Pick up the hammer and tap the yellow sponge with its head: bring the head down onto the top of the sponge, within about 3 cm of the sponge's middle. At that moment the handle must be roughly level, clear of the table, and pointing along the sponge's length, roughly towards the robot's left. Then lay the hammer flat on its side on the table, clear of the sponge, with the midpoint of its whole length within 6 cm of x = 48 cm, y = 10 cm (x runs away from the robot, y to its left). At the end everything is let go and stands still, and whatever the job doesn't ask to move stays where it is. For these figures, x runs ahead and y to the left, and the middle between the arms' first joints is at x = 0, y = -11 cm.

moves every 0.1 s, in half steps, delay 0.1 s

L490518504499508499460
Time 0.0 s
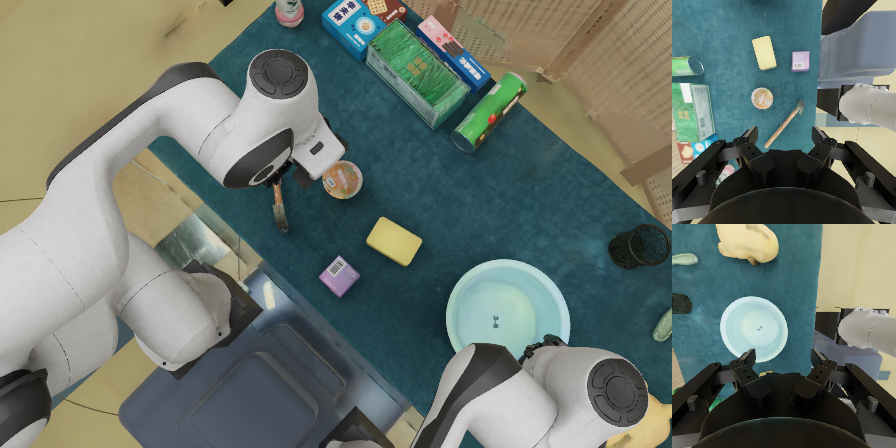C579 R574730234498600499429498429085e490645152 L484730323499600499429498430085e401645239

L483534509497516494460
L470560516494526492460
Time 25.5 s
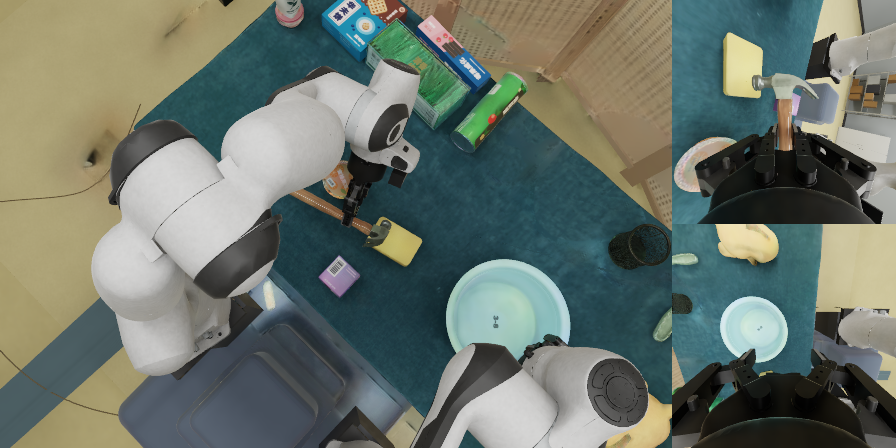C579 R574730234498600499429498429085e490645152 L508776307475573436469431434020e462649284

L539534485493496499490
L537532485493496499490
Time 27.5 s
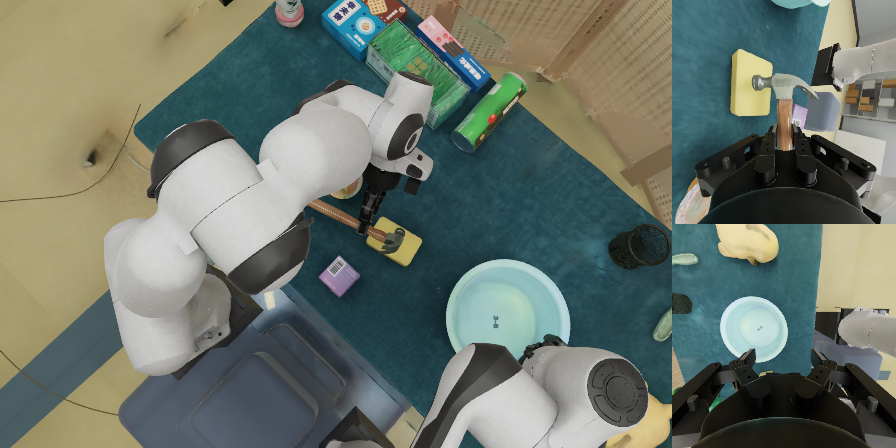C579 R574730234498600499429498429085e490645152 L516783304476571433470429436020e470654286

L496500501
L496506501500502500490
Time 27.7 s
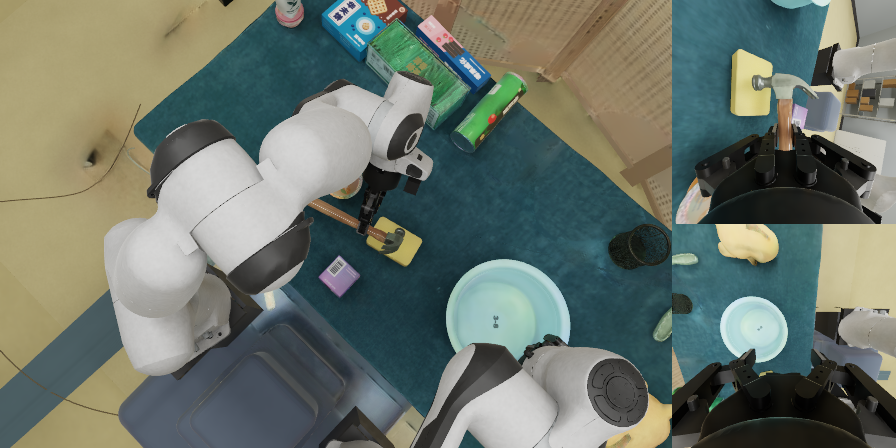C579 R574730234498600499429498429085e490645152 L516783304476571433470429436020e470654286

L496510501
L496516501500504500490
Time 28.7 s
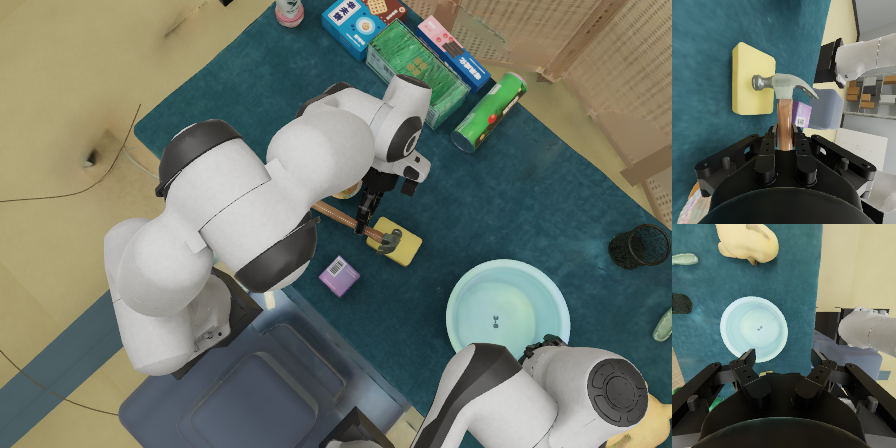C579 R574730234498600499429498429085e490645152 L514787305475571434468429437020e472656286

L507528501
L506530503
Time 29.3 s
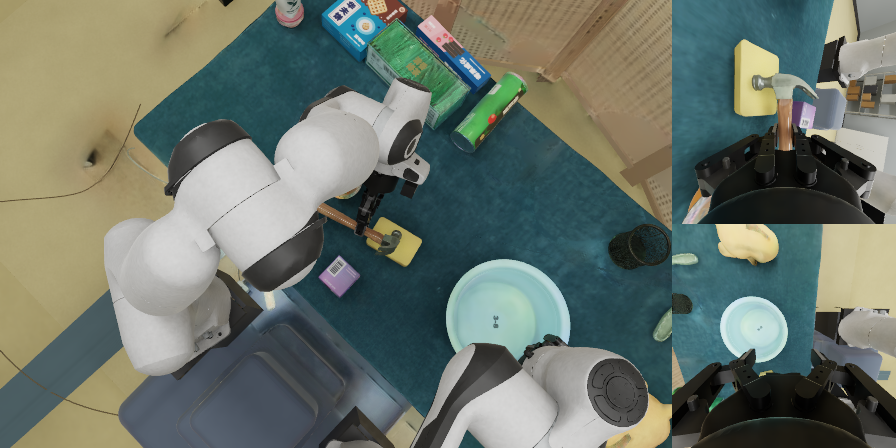C579 R574730234498600499429498429085e490645152 L515790305474571434468429437020e474657287

L504516501
L504516501
L504514501
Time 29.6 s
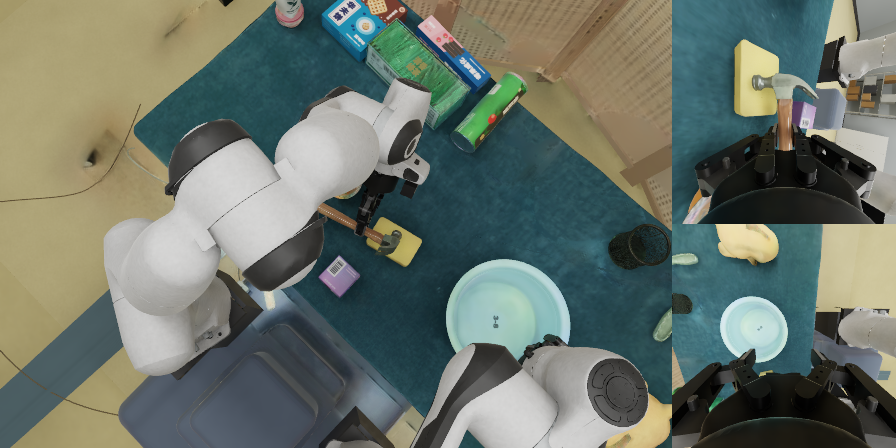C579 R574730234498600499429498429085e490645152 L515790305475570434468429437020e474658287

L504514501
L500500500500500500490
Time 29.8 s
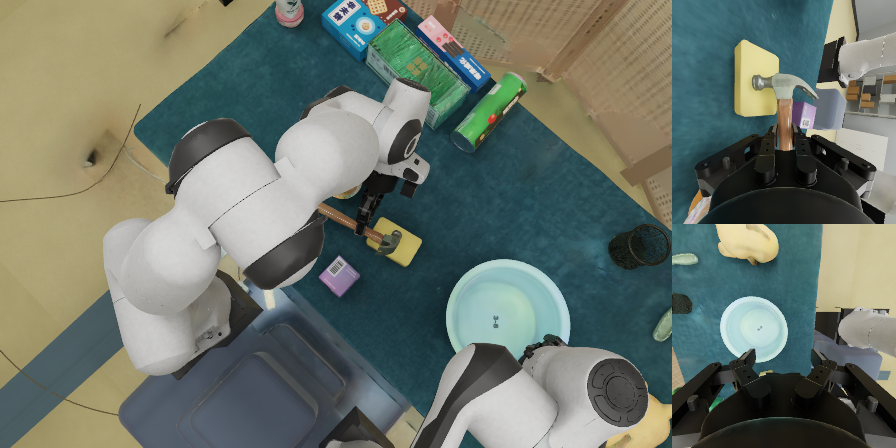C579 R574730234498600499429498429085e490645152 L515790305475570433468429437020e474658288

hold
hold
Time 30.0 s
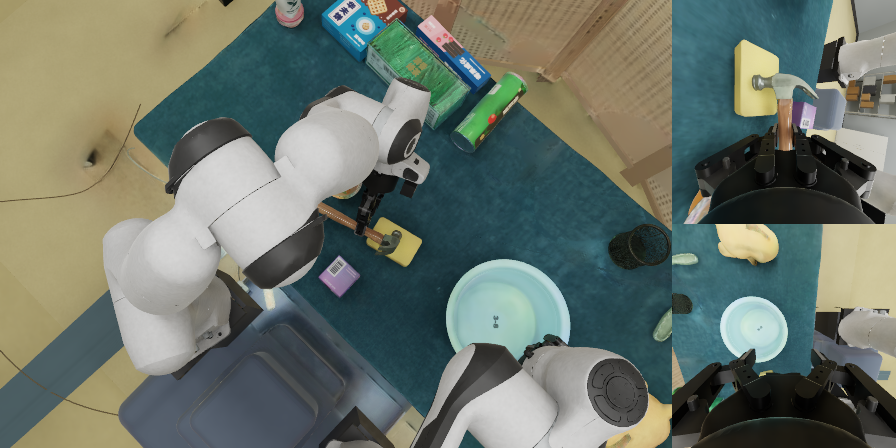C579 R574730234498600499429498429085e490645152 L515790305475570433467429438020e474658288

hold
L500478500
L500458500
L506434511508500494490
L509410523517500491490
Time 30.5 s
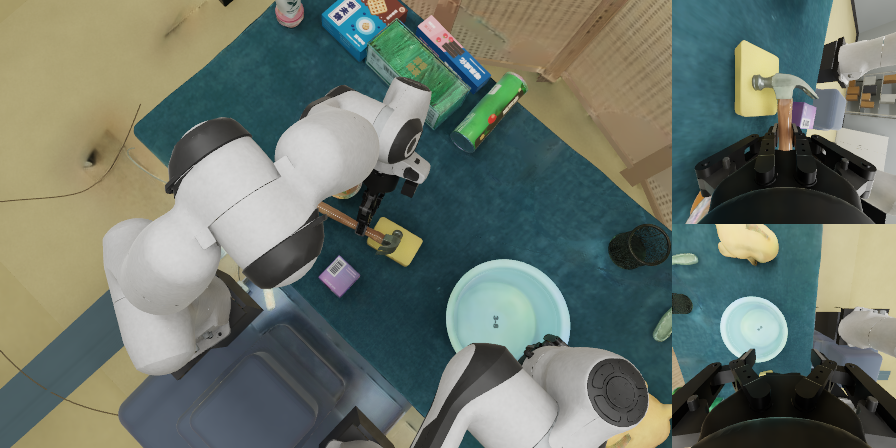C579 R574730234498600499429498429085e490645152 L516790305475571434467430437020e473657288

L516418544530502484490
L519434561541502478490
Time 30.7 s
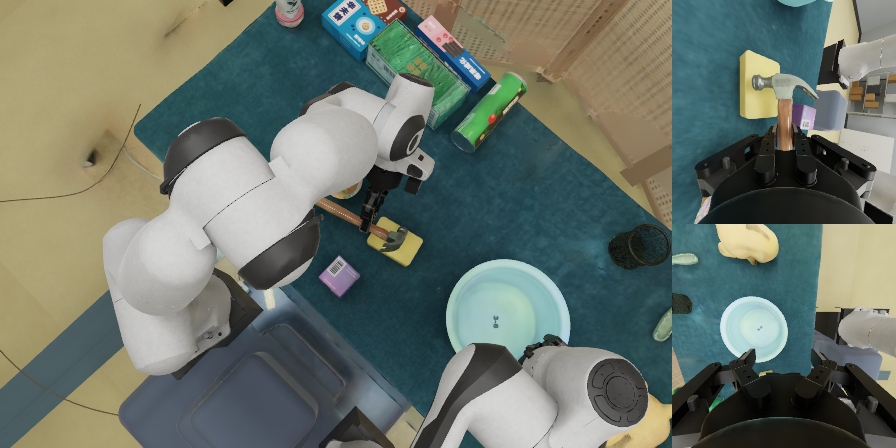C579 R574730234498600499429498429085e490645152 L519785308478575437463434434020e471655287

L518456568546502475490
L511474566548502477490
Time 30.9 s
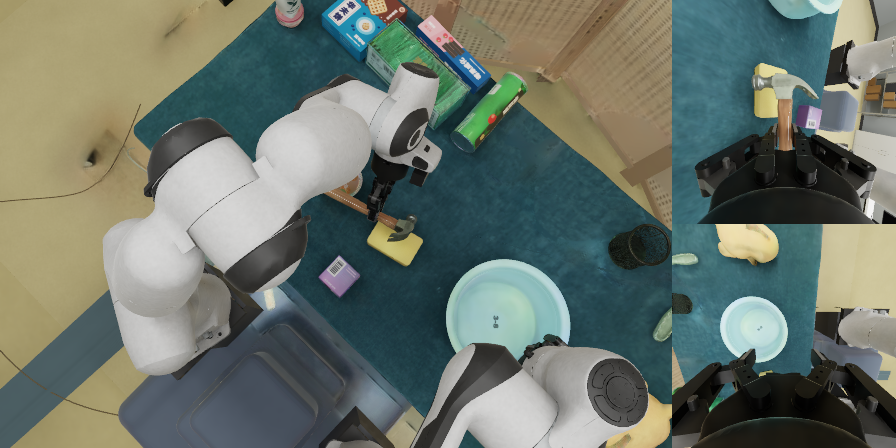C579 R574730234498600499429498429085e490645152 L524783315485583446458445427020e468652285

L508486561548504477490
L509490559548504477490
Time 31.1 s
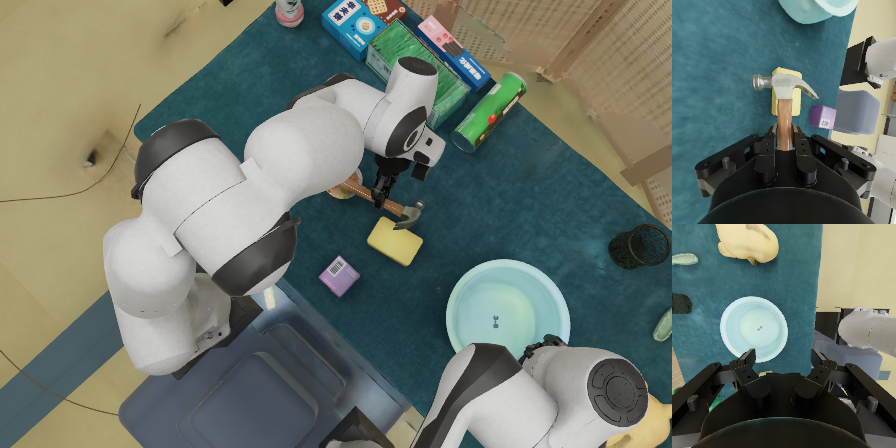C579 R574730234498600499429498429085e490645152 L526784322491590457455458421020e466651284

L512490559548504477490
L513488561549506475490
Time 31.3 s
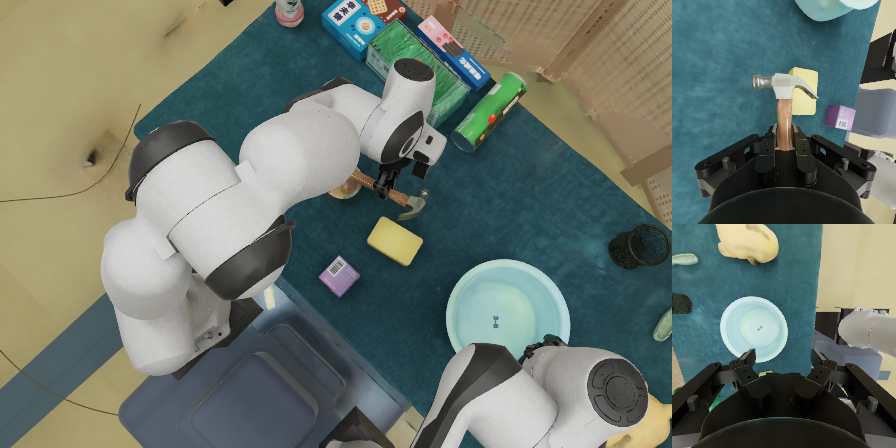C579 R574730234498600499429498429085e490645152 L529785327497595468453471417020e465650283

L512500559545508477490
L512514556542508477490
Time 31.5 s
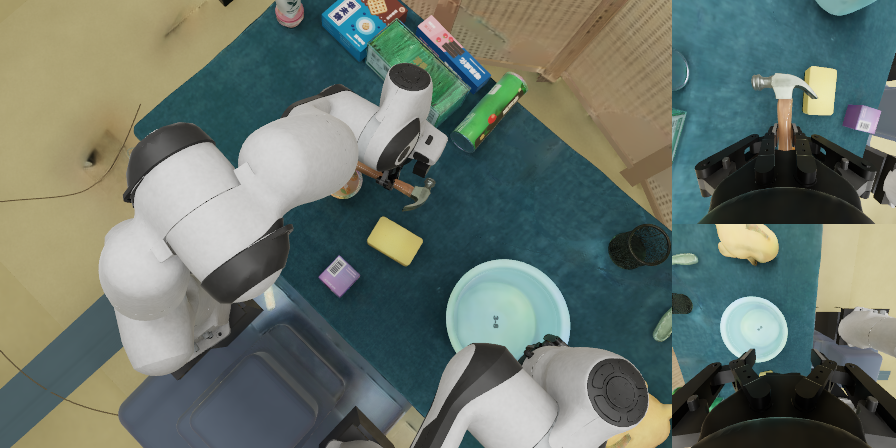C579 R574730234498600499429498429085e490645152 L532786333503598481452485414020e464650283

L500510537531508483490
L497530520518506490490
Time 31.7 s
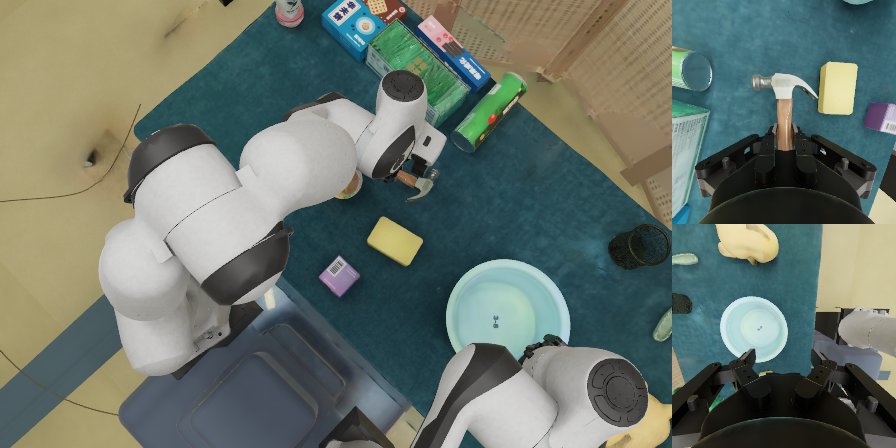C579 R574730234498600499429498429085e490645152 L533788338508599490450496414020e465650283

L497544506508504494490
L499552501
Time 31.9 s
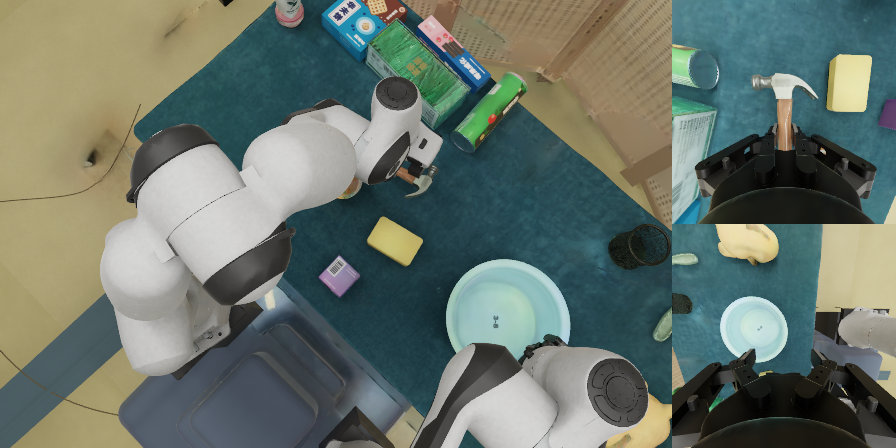C579 R574730234498600499429498429085e490645152 L533791339509599493449498414020e466651283

L499540501
L499534504
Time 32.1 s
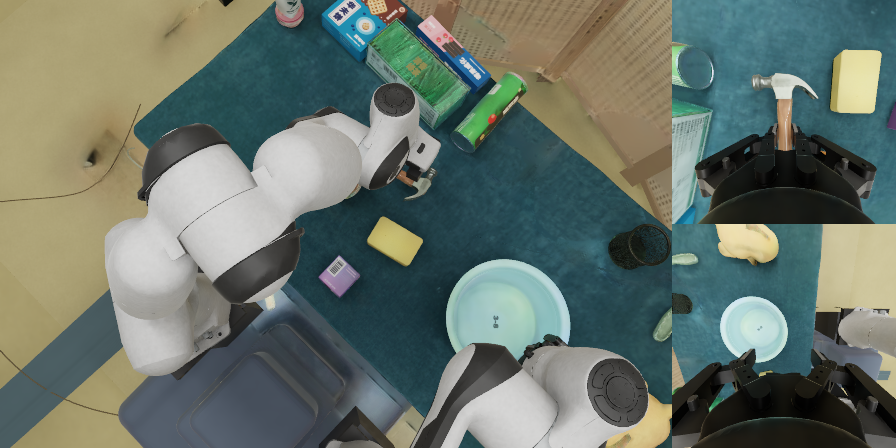C579 R574730234498600499429498429085e490645152 L533796338509599493449499414020e469653284

L501524507
L506516508
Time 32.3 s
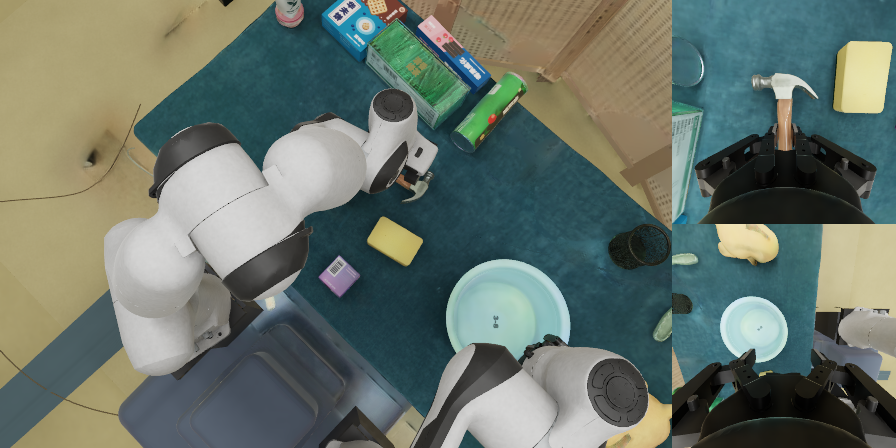C579 R574730234498600499429498429085e490645152 L532799338509599493449498414020e471654285

L507512507
L507504507
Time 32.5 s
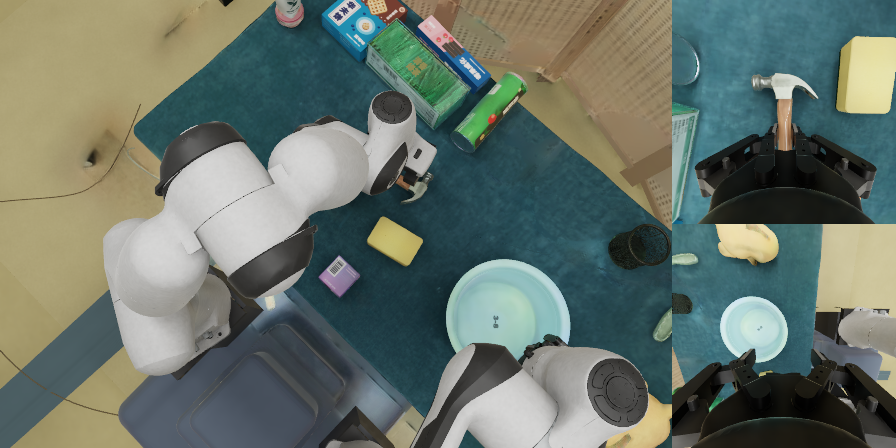C579 R574730234498600499429498429085e490645152 L532801338509599493449498414020e472655285

L506502506
L506502506
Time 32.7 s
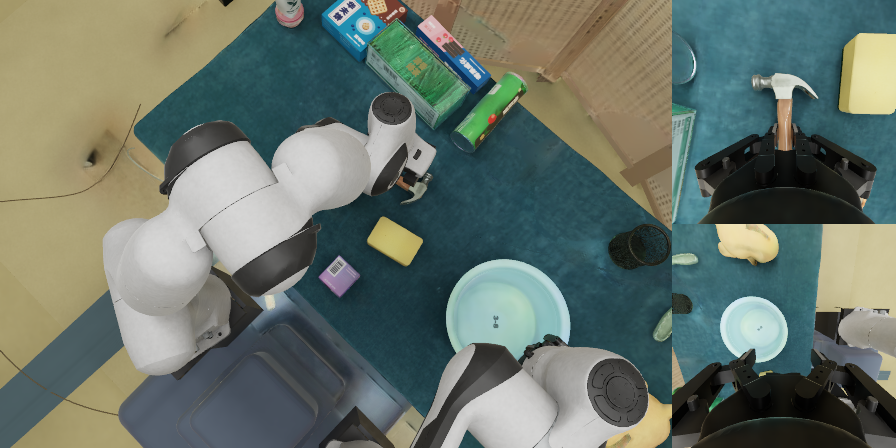C579 R574730234498600499429498429085e490645152 L532802338509599493449498414020e473656286

L506502506
L506504506
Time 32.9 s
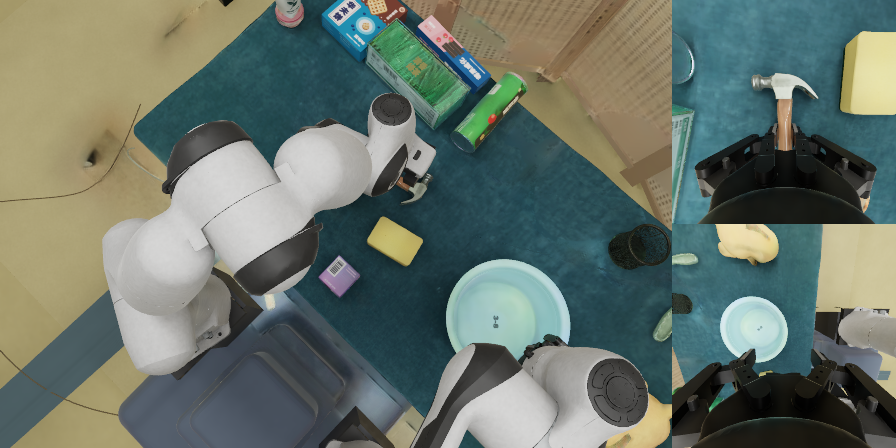C579 R574730234498600499429498429085e490645152 L532803338509599493449498414020e473657286

L506504506
L506502506
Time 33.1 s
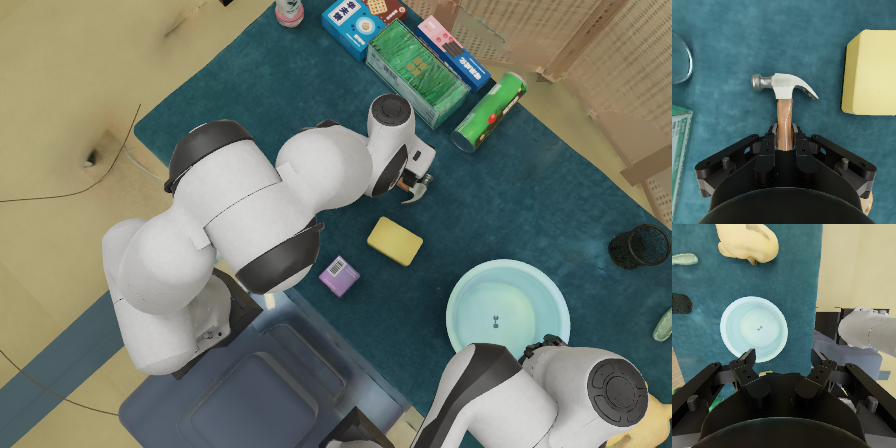C579 R574730234498600499429498429085e490645152 L533804338509599493449499414020e474657287

L503502506
L503502506
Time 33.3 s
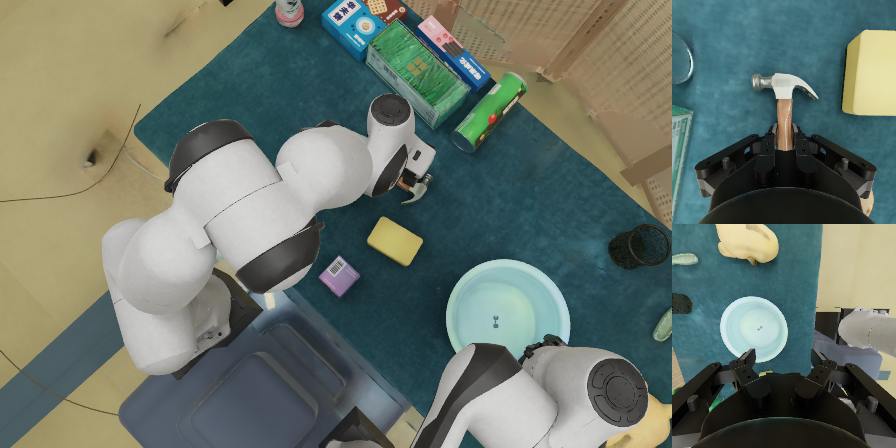C579 R574730234498600499429498429085e490645152 L533804338510599493449499414020e474657287

L503502506
L503502506
L503502506
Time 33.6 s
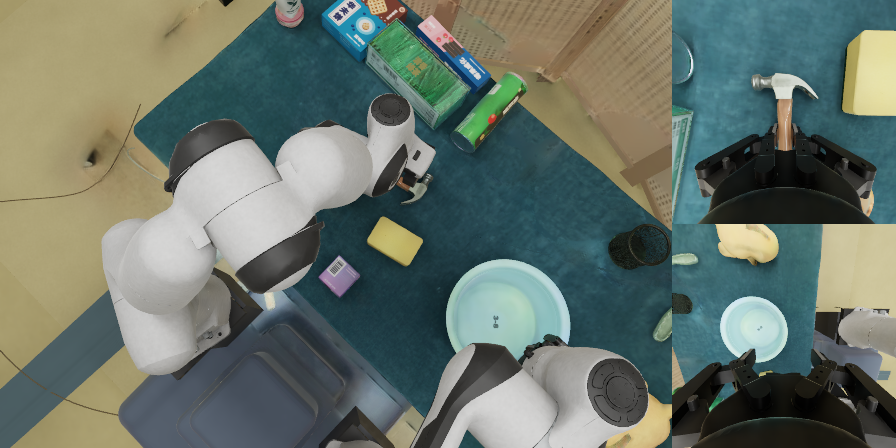C579 R574730234498600499429498429085e490645152 L533804338510599493449499414020e474657287

L501500504
hold
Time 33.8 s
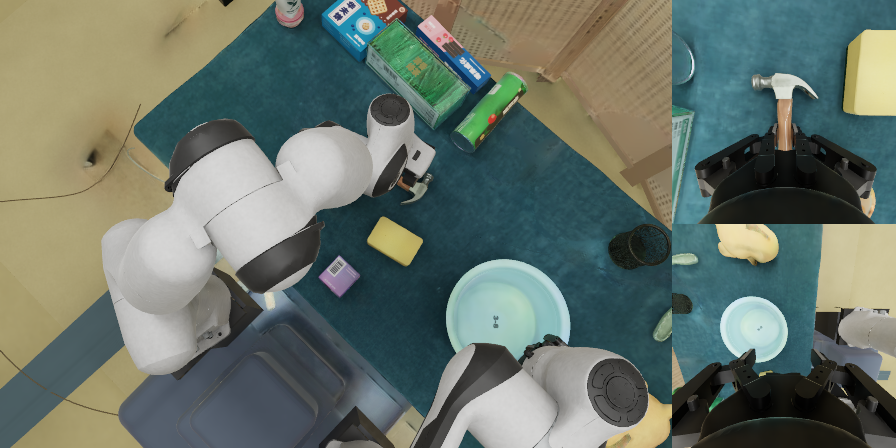C579 R574730234498600499429498429085e490645152 L533804339510599493448499414020e474657287

hold
L500500503500500500514
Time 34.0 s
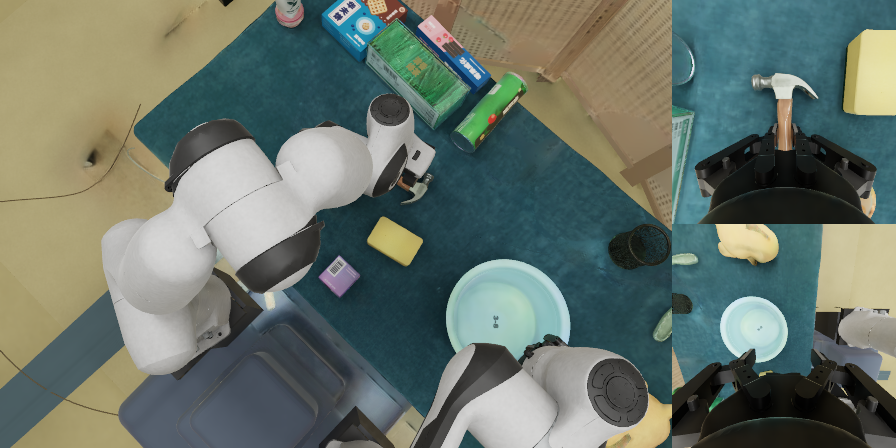C579 R574730234498600499429498429085e490645152 L533804339510599493448500415020e474657287

L500500503500500500510
L500500503500500500510
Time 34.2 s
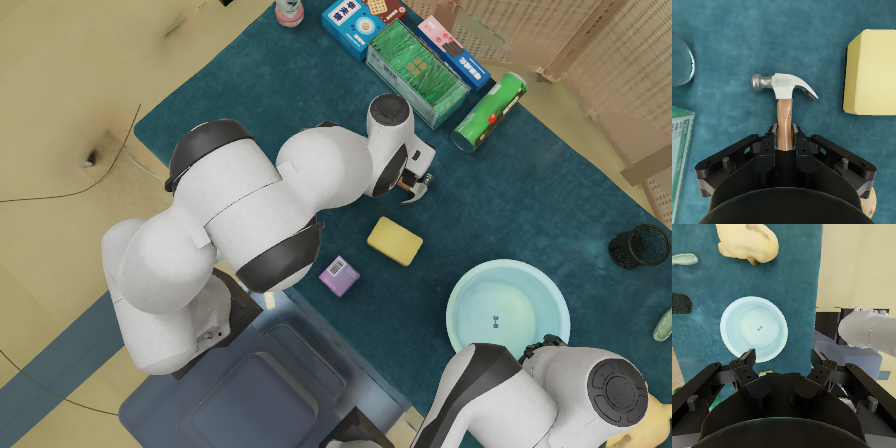C579 R574730234498600499429498429085e490645152 L533804339510599494448500415027e474657287

hold
L499500496
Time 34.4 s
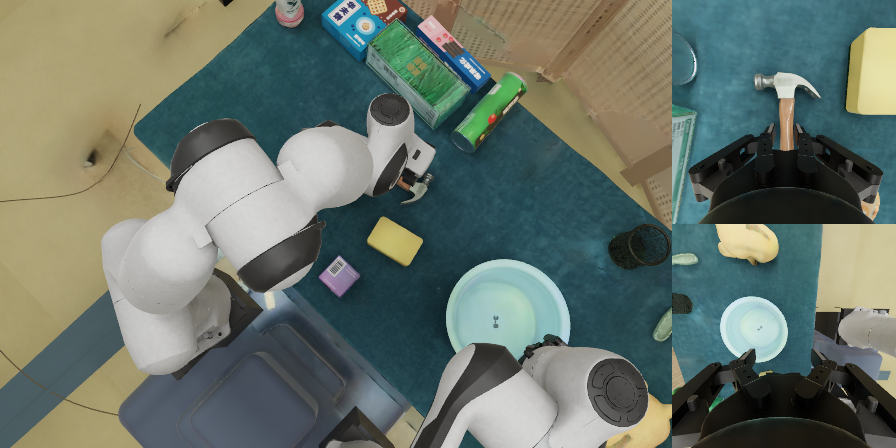C579 R574730234498600499429498429085e490645152 L533804340510599494448500415030e474658287

L499498493
L499496493
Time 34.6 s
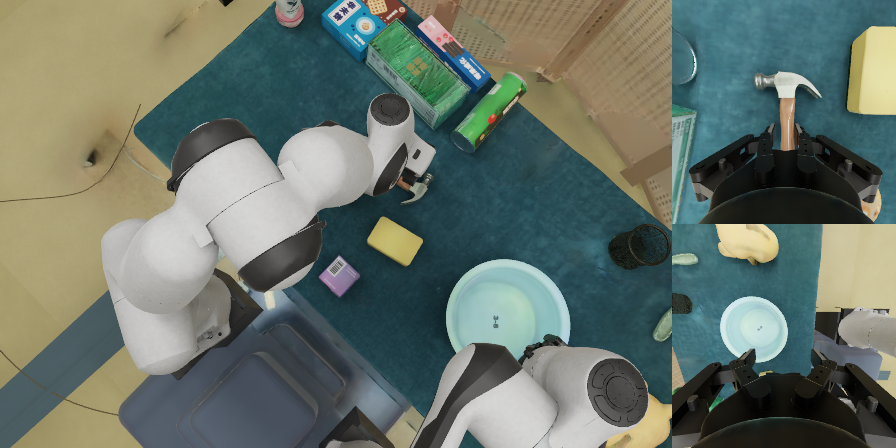C579 R574730234498600499429498429085e490645152 L533804340510599494448500415030e474658287

L499496493
L499496493
L499496493
L499496493
L499490493499500501510
L499484493499500501510
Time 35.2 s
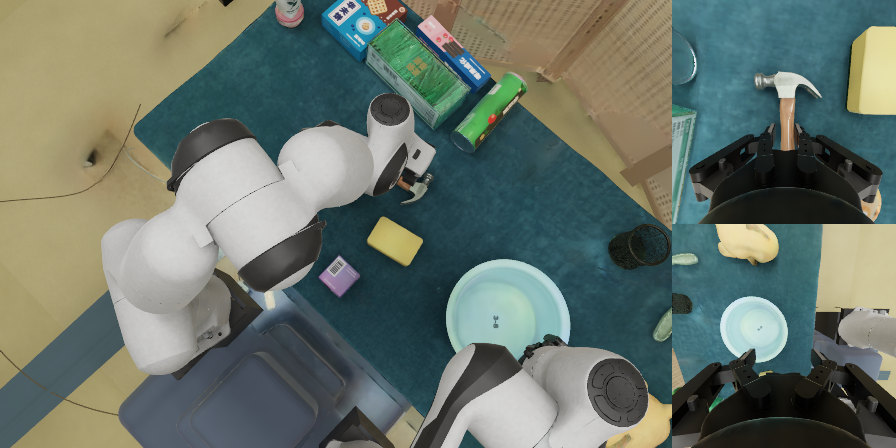C579 R574730234498600499429498429085e490645152 L533804340510599494448500415031e474658287

L499460493499500501517
L500436497500500500508
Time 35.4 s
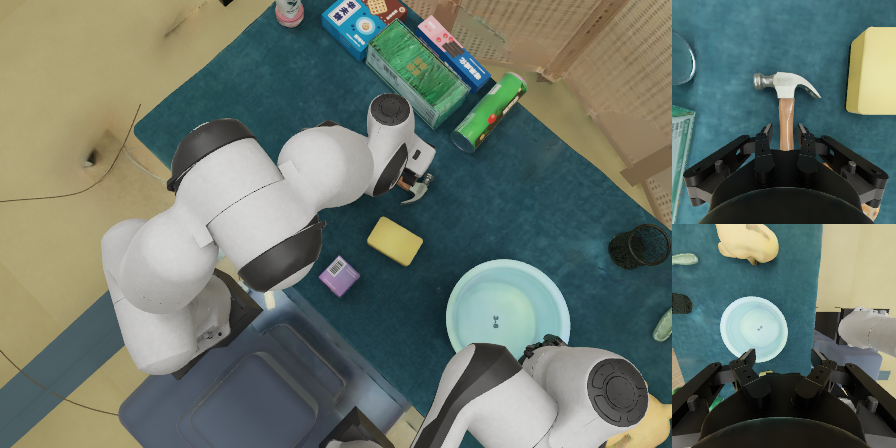C579 R574730234498600499429498429085e490645152 L533804339510599493448500415041e474657287

L499400499500500500524
L494374500501500501517
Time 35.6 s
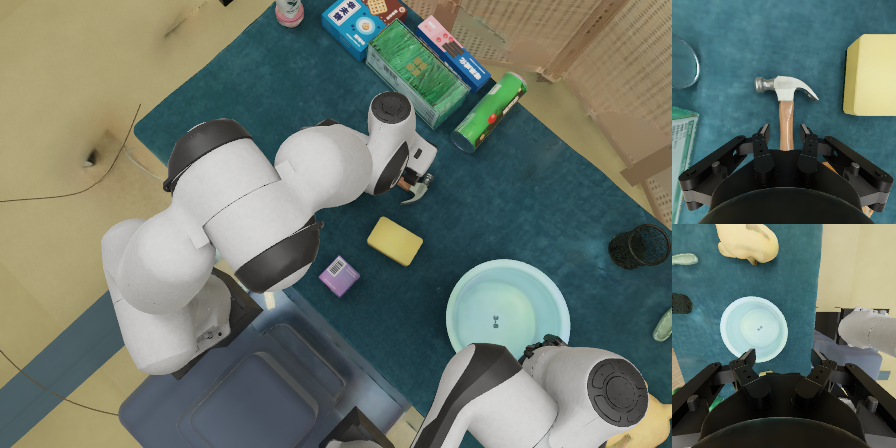C579 R574730234498600499429498429085e490645152 L535800339511599493447500415049e472655286

L487354499503496503536
L483344495503496503523
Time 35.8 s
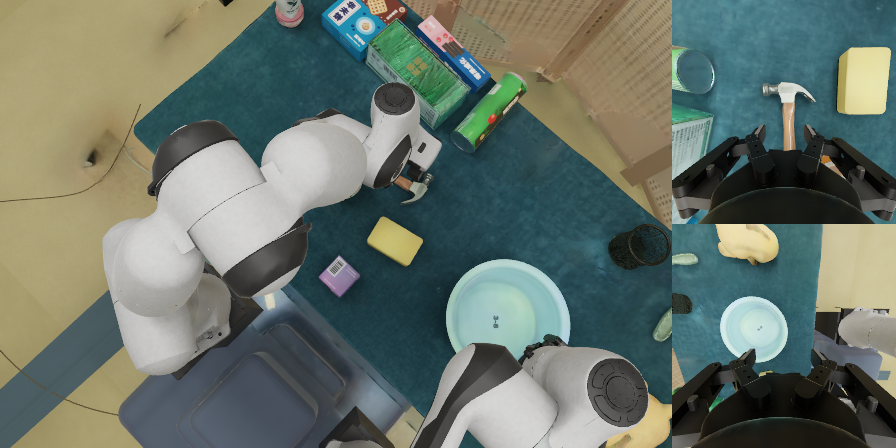C579 R574730234498600499429498429085e490645152 L536791340512599493446500416066e467652284

L477386489501496504519
L474432486501496504506
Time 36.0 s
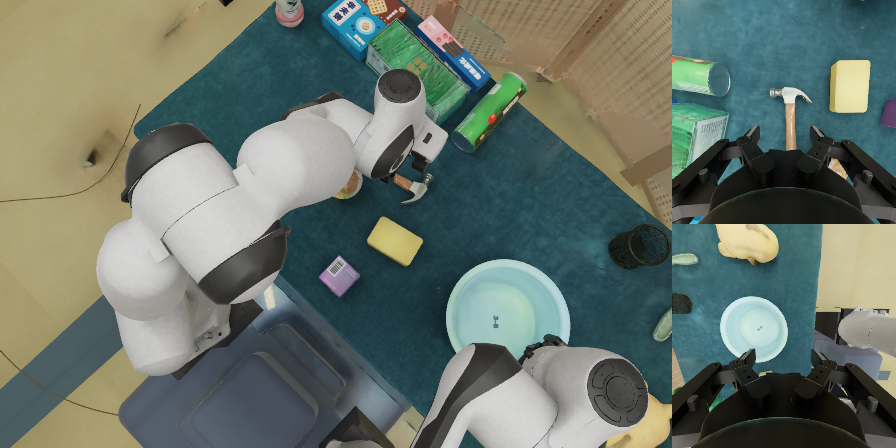C579 R574730234498600499429498429085e490645152 L537780341512599493446500416084e461648282

L473474488501496504500
L473500490501494507500
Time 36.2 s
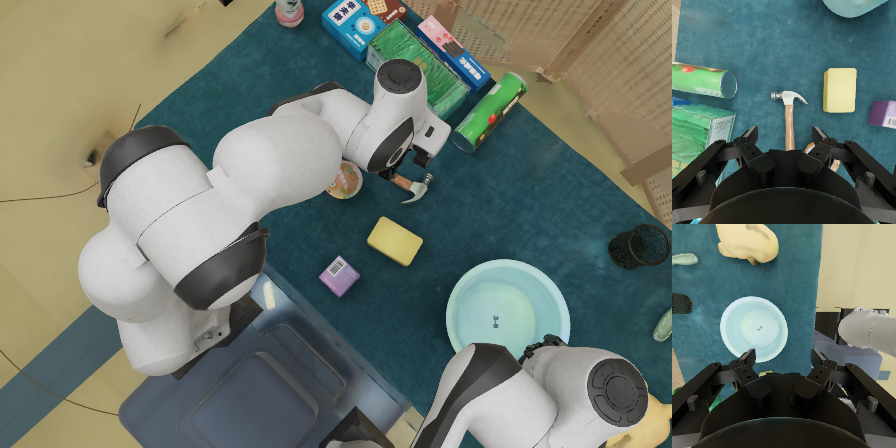C579 R574730234498600499429498429085e490645152 L536776340513599492446500416084e458646281

L476506493503496508500
L480502497504496507500
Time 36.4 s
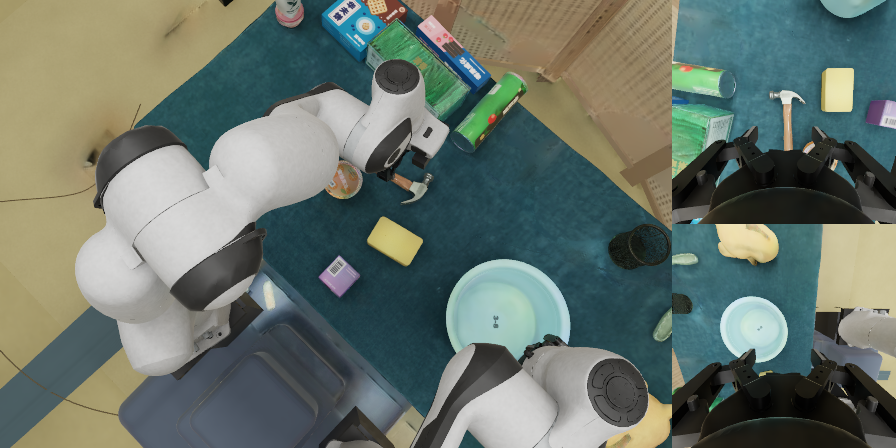C579 R574730234498600499429498429085e490645152 L535777339512599492446499416084e457646281

L484498499504496504500
L492494500
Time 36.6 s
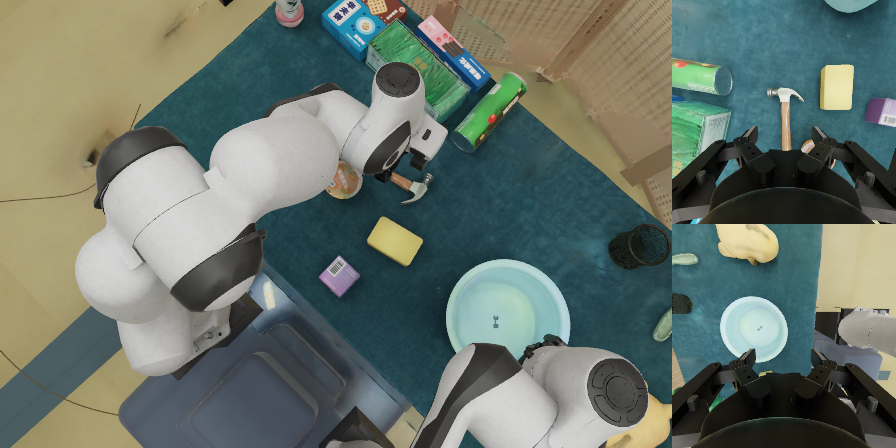C579 R574730234498600499429498429085e490645152 L534777339510599493447499415084e457646280

L494492500
L497492500
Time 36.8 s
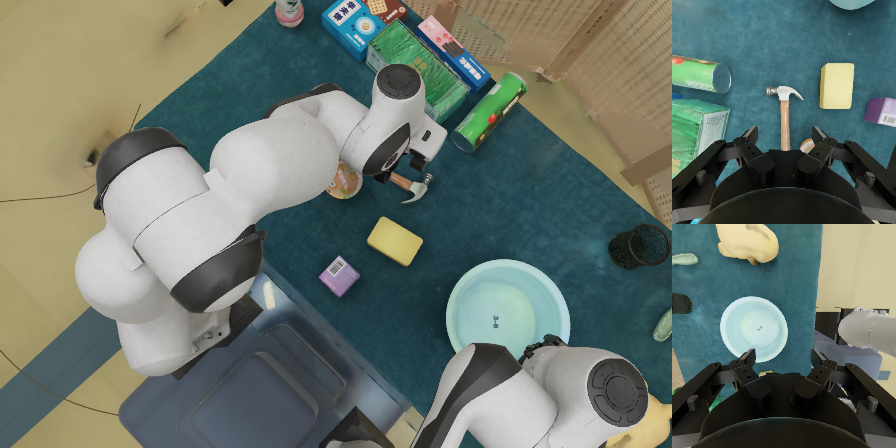C579 R574730234498600499429498429085e490645152 L533777339510599493448499415084e457645280

L500494500
hold
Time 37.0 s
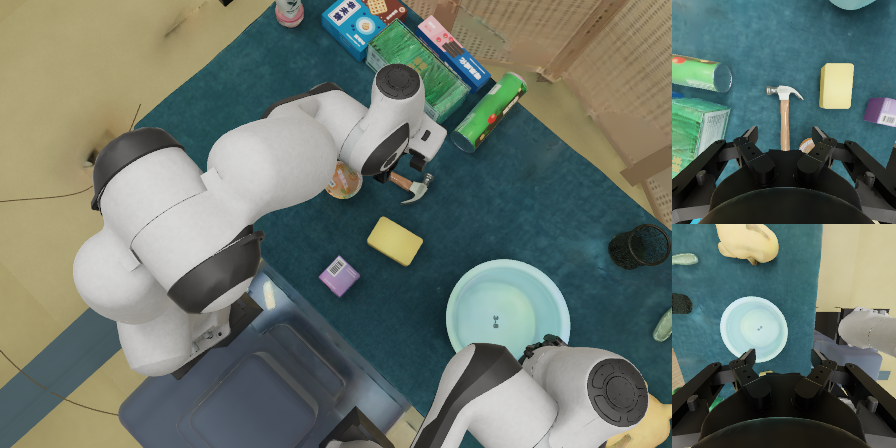C579 R574730234498600499429498429085e490645152 L533777339510599493448500415084e456645280

hold
hold
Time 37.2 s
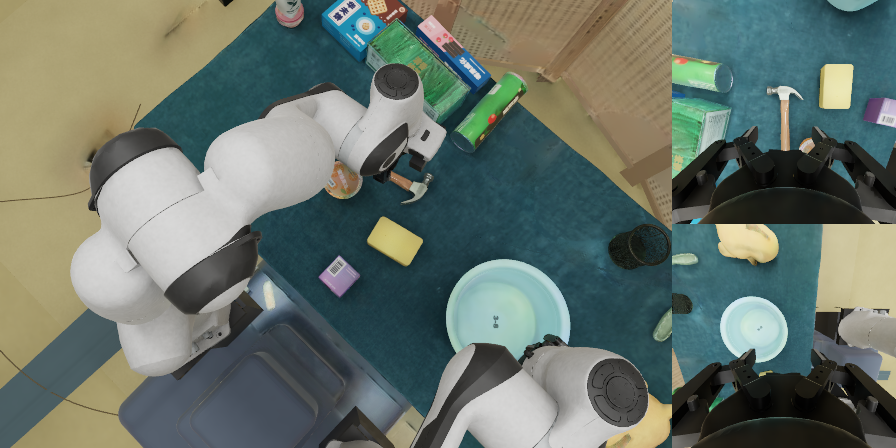C579 R574730234498600499429498429085e490645152 L533776339511599494448500415084e456645280

hold
hold
